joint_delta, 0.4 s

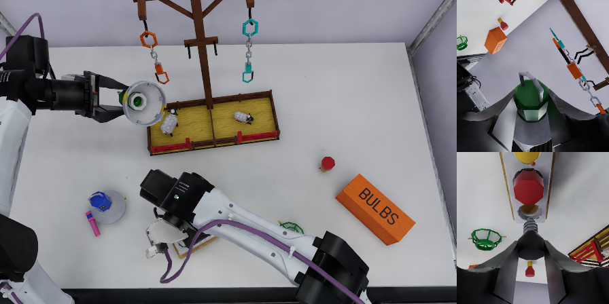R joints 58 120 105 -75 3 -60, 233 3 107, 4 -3 -100, 87 48 2, 32. L joints 2 114 109 -60 53 -77, 434 173 271, 29 -79 -55, 81 -11 58, 36. Camera 68 -35 899, 37 2 -93, 0 -100 -2

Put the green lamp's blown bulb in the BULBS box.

R511510487517509506468 L500499500500500500464
